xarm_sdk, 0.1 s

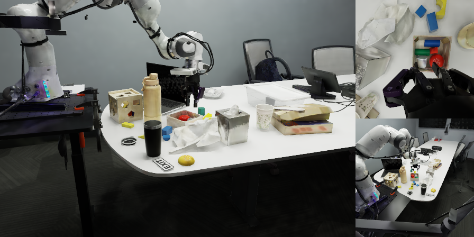R 661 -83 117, -9 -19 -98, -52 84 -11, 46. Camera 231 -1378 559, 25 90 -35, 96 -27 0
arm.set_servo_cartesian([661.0, -83.0, 117.0, -173.4, -10.1, -149.3])
arm.set_gripper_position(440)

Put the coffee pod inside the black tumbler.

arm.set_servo_cartesian([672.9, -72.9, 105.6, -174.3, -8.1, -147.7])
arm.set_gripper_position(441)
